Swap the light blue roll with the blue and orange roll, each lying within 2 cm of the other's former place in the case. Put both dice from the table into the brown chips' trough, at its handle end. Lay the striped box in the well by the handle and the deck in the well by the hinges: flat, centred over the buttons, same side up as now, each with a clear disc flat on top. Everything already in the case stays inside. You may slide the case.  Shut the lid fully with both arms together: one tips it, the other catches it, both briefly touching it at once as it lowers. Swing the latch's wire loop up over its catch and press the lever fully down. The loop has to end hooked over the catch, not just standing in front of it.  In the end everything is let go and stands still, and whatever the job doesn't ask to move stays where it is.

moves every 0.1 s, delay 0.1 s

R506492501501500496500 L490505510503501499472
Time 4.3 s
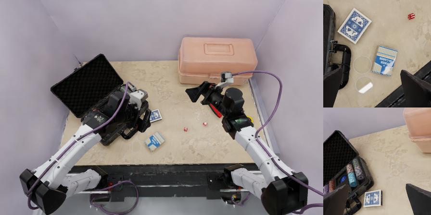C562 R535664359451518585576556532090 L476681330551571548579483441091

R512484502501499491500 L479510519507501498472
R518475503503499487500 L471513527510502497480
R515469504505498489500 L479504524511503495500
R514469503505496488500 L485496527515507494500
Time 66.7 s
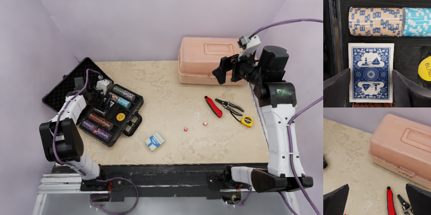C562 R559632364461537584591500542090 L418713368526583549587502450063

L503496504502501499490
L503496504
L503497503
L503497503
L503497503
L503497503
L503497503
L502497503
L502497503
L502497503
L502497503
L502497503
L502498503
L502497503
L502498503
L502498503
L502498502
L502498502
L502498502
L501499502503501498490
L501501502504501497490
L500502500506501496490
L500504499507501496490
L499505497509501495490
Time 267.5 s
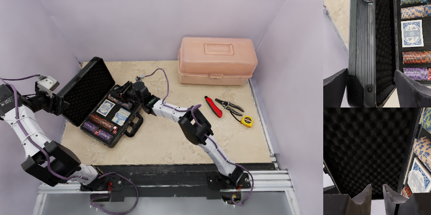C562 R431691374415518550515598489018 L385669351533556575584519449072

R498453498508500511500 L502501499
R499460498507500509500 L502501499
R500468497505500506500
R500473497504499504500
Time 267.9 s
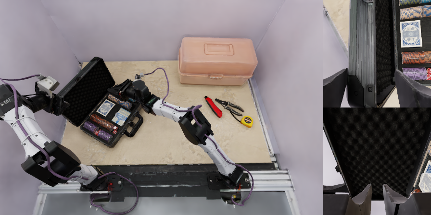C562 R431685375414511550508599493018 L385669351534556575584519449072

R501478497503499503500
R501481498502500502500
R502486498
R501494499
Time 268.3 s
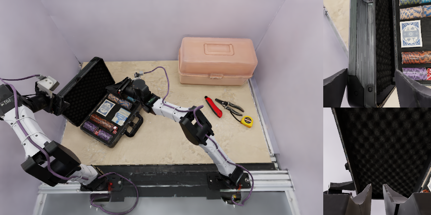C562 R431679374414506551505600496018 L385669351534556575584519449072

R500503500
R499509500
R499511500
R499511500
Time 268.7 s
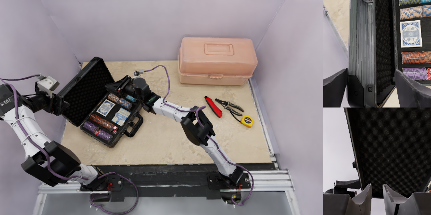C562 R431677374414505550504600497018 L385669351534556575584519449072

R500511501
R500510501
R500510501
R500510501
R500510501
R499509501499500499482 L504500497501500501494
R499509502499500499482 L508500495502500503494
R497508502499500499490 L513500491503500504495
R496507503 L515500490503499506500
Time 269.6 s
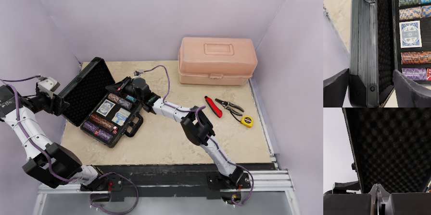C562 R431677374414505550504600497000 L387668349533555577583521449067

R496506503 L516501491503499507500
R495506503 L515502493503499508500
R496510503 L512503494503498509500
R496514503 L509504495503497510500
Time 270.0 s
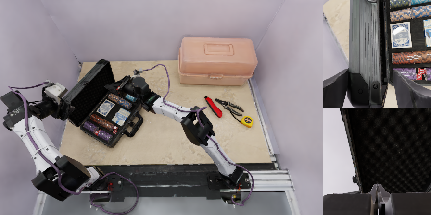C562 R430674374414504551504600498000 L396667344533553578581526448067

R496516502 L506505497504496511500
R496516502 L504504497504496511500
R497514502 L501503499505495511500
R497512501 L498502501505495511500
